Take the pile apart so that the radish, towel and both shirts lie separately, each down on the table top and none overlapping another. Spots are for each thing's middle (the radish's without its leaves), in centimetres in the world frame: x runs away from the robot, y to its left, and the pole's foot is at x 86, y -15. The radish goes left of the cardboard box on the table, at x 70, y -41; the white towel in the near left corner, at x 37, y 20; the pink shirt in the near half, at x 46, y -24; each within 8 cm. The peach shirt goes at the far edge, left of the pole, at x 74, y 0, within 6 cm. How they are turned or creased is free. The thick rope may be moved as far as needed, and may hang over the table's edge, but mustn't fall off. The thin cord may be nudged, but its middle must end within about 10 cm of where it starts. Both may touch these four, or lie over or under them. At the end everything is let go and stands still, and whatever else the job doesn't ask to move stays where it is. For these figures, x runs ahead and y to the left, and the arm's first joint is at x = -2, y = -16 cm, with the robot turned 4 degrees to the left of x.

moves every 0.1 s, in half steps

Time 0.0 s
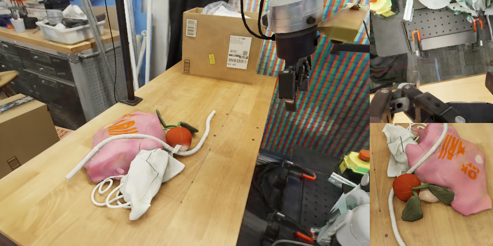C535 R565561355534594496441518421084e651470311

R485504508501502503460
R470506514501504503460
R427516535503512508460
R391524553504518511462
R358530570504524511472
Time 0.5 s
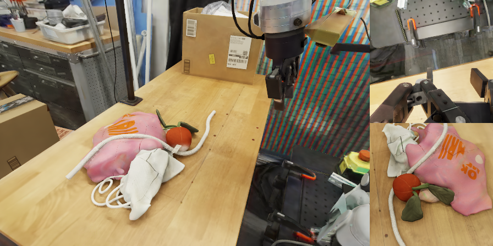C535 R559563358529596498439517423051e647468313

R338536578504528511481
R326540583502528510491
R321542585502528510500
R321540585504528511500
R320540586504528511500
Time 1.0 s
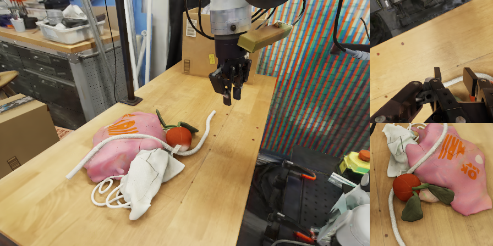C535 R528570372517598496425510435033e621465328

R320538586505528512500
R321538589507528513500
R321538589507528513500
R321538589507528513500
R333554586507528513500
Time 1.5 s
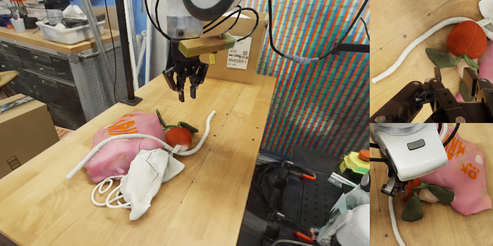C535 R498577387506600498414504448033e599470343

R346570584507526513500
R384570567504522509500
R415562554504518506500
R446536536504512504500
R467512526505508503500
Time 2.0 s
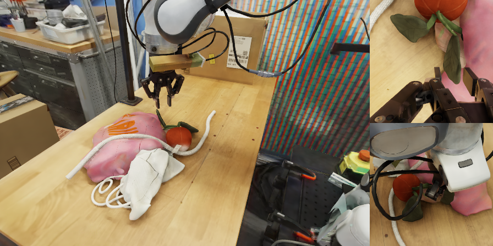C535 R482589395501600498410500457033e585480352

R480496517504504500500
R487490513
R491492513
R495496511
R496498507
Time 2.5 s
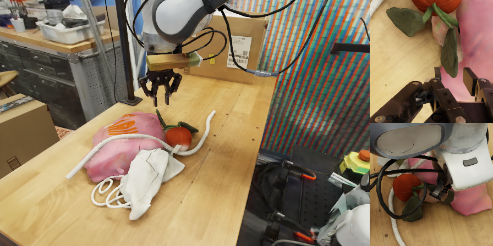C535 R479588397499600499409499458033e584480353

R498502504
hold
hold
hold
hold
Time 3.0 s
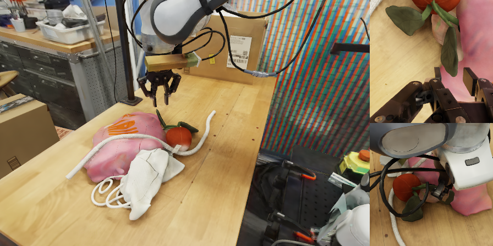C535 R479589397501600500409500459033e583481353

hold
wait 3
R499512488
R497526479
R496558469
R496586462501502503500
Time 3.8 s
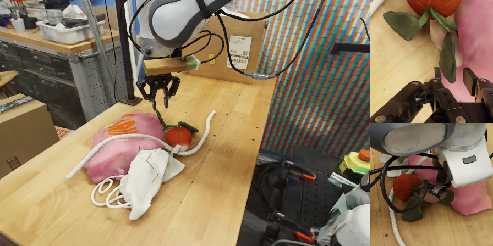C535 R479591395502600499409501459033e582482353

R496590473
R498582486
R499552497502502505467
R498524504502502505467
R498506504502500505471
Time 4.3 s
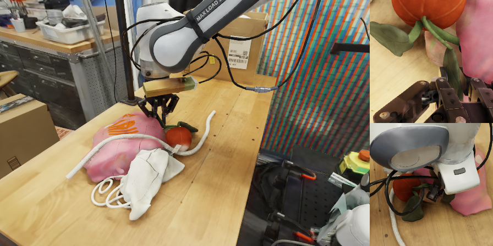C535 R479604392503600499408502460015e578485354

R496498503502500505480
R496498500502500505489
R496498500502500505490
R504486511502500505490
R511476519501500503490
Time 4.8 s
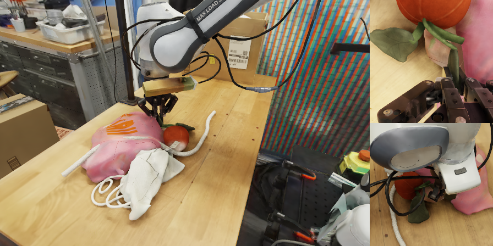C535 R478604392501600500408501460009e579485354

R521456538
R528438552
R529418572
R528406586
R522414576496496498491
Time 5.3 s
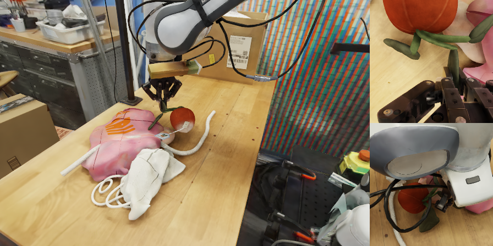C535 R480595403500600502408501462009e582483355

R515430559495494497491
R508458529492494498491
R504478504492494498491
R504492493492494498491
R505496489492494498491
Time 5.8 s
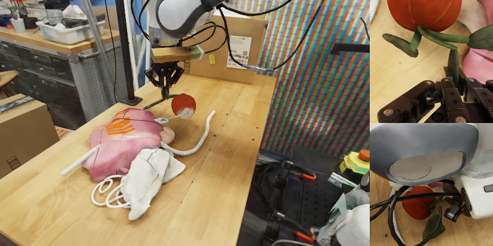C535 R481586411499600504408501462009e584482356

R505496489492494498491
R505496489492494498491
R503494490492496498491
R501494494494498499491
R499496497
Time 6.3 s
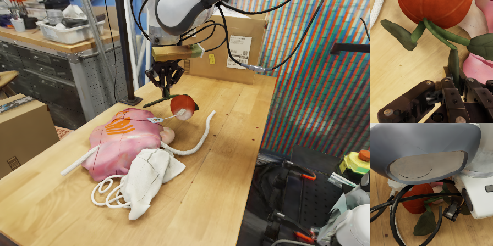C535 R482586410501600501408501460008e584482356

hold
hold
hold
hold
hold
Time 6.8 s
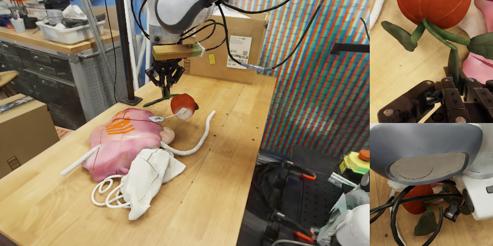C535 R482586410500600500409500460008e584482357

hold
R504502515502492501491
R512502530503484499491
R529504568508462497491
R543504602512442495491
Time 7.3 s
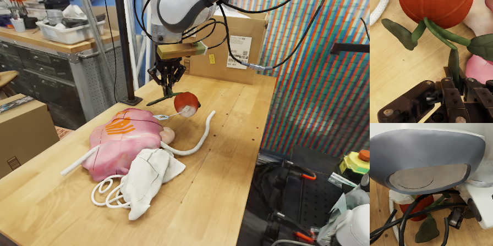C535 R485586414501600500414501449009e585482358

R553504634517424493491
R558506652520414492491
R545508659521410493491
R529510660523406494491
R502516657525404495491
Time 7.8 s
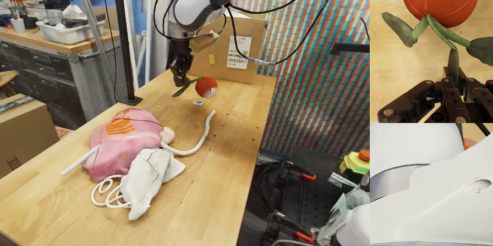C535 R496586438503600508447508416008e587484365

R479520657525404495491
R451526656522404496491
R431530660522404496491
R423534649522410496491
R424538639522418496491
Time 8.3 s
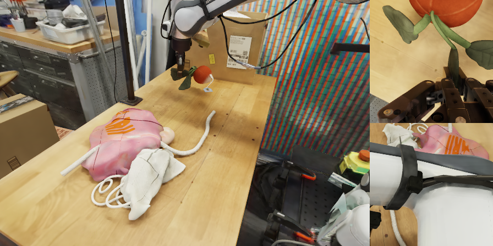C535 R492590466497598519509519402008e583497377

R437550603519444498491
R449560571515466501491
R461558543513482502491
R468552529511490501491
R474530521510494503536
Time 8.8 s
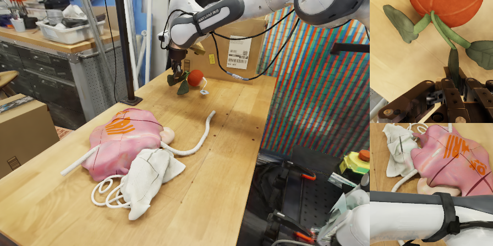C535 R487602475494598520525521406009e579510384

R476510517512494504536
R479496516513494502535
R480492512511494501525
R483494512511494501516
R484498510511494501507
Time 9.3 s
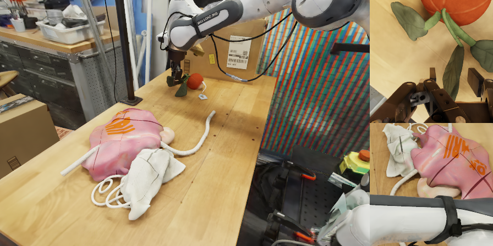C535 R486602476493597521526522406044e579511385

R485500508509496500500
R489502504506498501500
R493502501
hold
hold
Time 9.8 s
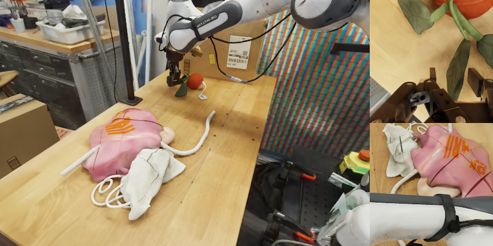C535 R484602477492597525528526408044e578512385

R504500502
R504500502
R504500502
hold
hold
hold
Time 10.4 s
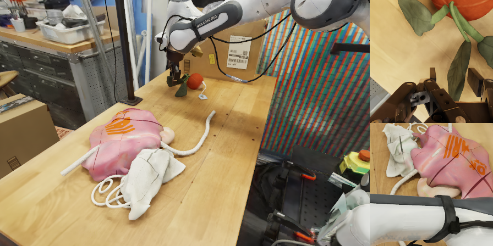C535 R484602477492597525528526408044e578512385

hold
hold
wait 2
R503484495
R504468491
R509428469498498499540
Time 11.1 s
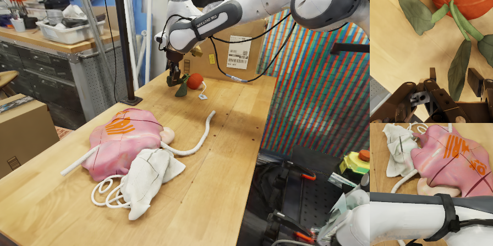C535 R484601477492596526527527408046e579510384

R513394444498496499540
R520402389494488495536
R529426340489480490527
R536460303486472488518
R543482289487468487509
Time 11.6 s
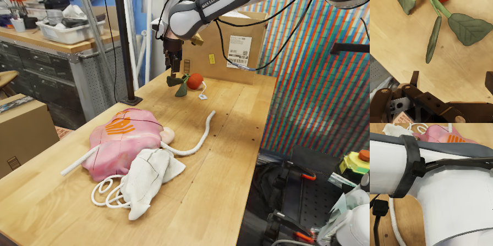C535 R482587460491597524535526410084e583496376

R546490288486466488500
R546492293487464489500
R542490295488464492500
R537488297488464492500
R531488301488464492500
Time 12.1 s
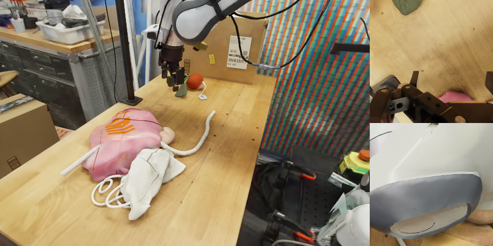C535 R484587424493598517553518417084e589482363

R524488301490464493500
R516488304489464495500
R510488306489462495500
R506490310489462495500
R501490315489464495500
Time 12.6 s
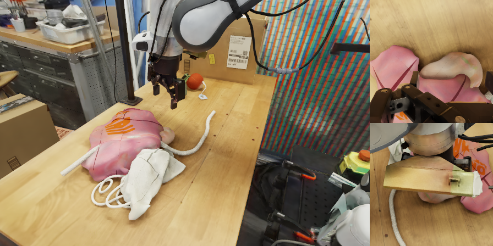C535 R482586389494599511569512429084e592475352

R500492317488464492500
R500492317488464492500
R500490317487464489500
R502490318487464489500
R502488326488464487500
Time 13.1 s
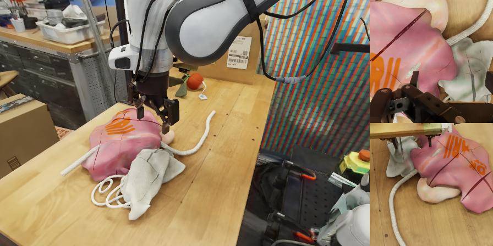C535 R478586359495600506581508442084e591474345

R501490333490466488500
R503490369490472488500
R503490401491478491500
R504492444491486491500
R504494470490490493500
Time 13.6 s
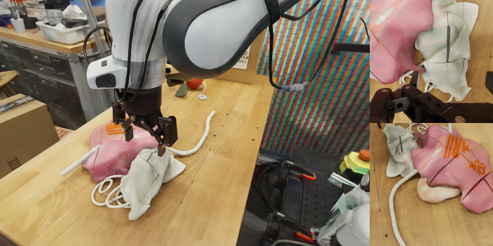C535 R477585336497600504589504454084e590474341

R505496482490494493500
R505498485492494494500
R507498486492494494500
R507496486492494494500
R504496487494494495500
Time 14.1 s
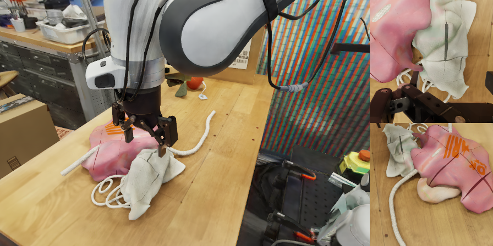C535 R477585335499600502589502455084e589474341

R503496490496496496500
R501498494
hold
hold
hold
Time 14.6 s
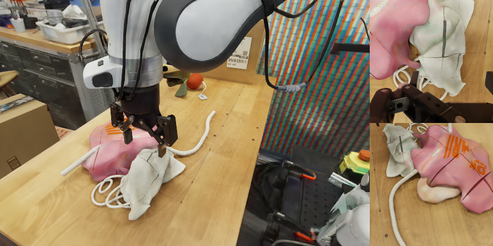C535 R477585334500600500590500456084e589475342

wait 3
R503514504
R504530506
R504574513
R505614521
R504636524
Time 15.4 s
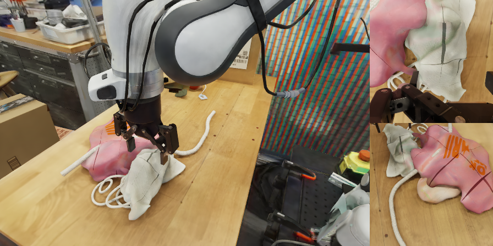C535 R478591334502600498590497456084e587476343

R500640522504500504500
R497614514504500504500
R495586506506502505500
R494548504508502506460
R496528500508502506460
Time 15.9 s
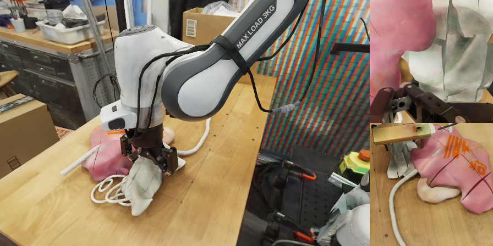C535 R478609337502600497591497458081e580482349

R501522498507502504460
R510526494506502501460
R513528491507502499460
R515528492507502499460
R515528492507502499460
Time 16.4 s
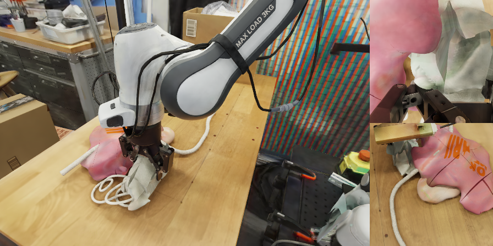C535 R477608338500600497590499457061e580482349

R515528492507502499460
R515514492507502499490
R515502492507502499490
R524470488507502499490
R535440484507502499490
R553414475506502501490
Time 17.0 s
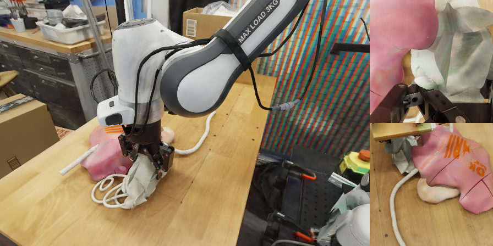C535 R477605336500600497590499457058e581481348

R570398472506502501460
R572408480506502501460
R569426492509500500460
R555456503509500500460
R540480509506500501460
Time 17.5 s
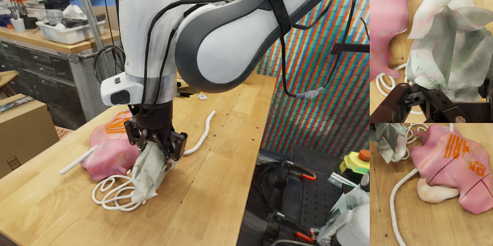C535 R484591331500600498590499457055e591473341

R530494511
R523498512
R518498509
R516496508
R513494504
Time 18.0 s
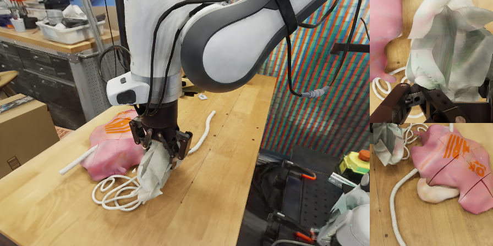C535 R487591332501600499590498457055e593472339

R507494504
R504496502
R497498501
R496502500
R496502500
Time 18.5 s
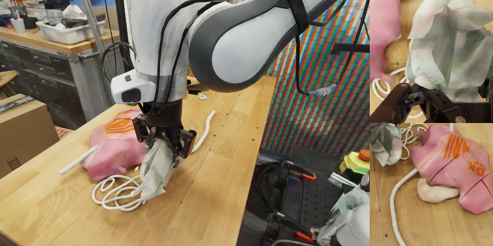C535 R488590333500600500590500457055e595471338

R496504500
R496502500
R496502500
R496502500
R496502500
R496502500
R496502500
R496502500
R496502500
R496502500
R496502498
R496502498
hold
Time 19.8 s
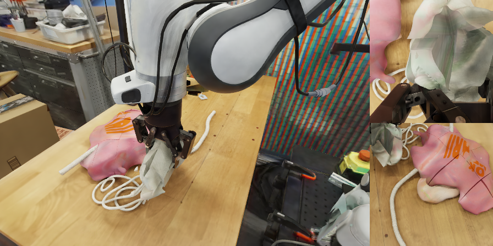C535 R488591333500600500590500456054e595471338

hold
hold
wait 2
R504500487500508500490
R512502472500518500490
R526508435500542500490
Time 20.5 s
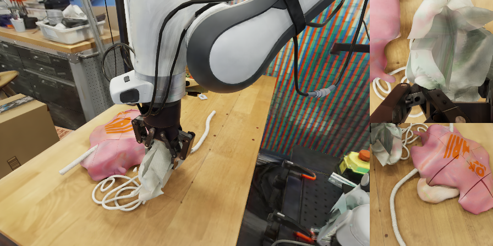C535 R487591331500600499588500453054e595471338

R540514399503564499490
R553522377503580499490
R563526370504586500490
R558536402506570501490
R550548436506552501490
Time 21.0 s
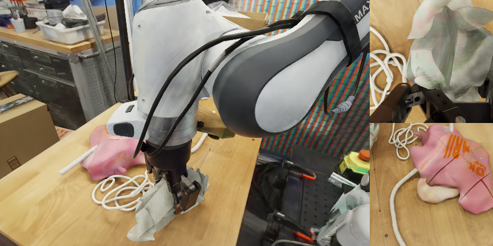C535 R493596309501600497561497421054e594471333

R535562475506532501490
R523576498508518502490
R513576509506510501490
R507574508506506501490
R506552505504506500530
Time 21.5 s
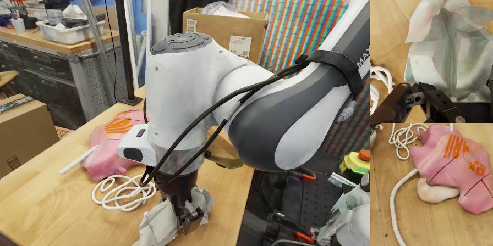C535 R495605306499600498554499416054e590473334

R515544505505504498530
R519540507504504496530
R518536509504504497522
R516526508504504497513
R513518506504504500500
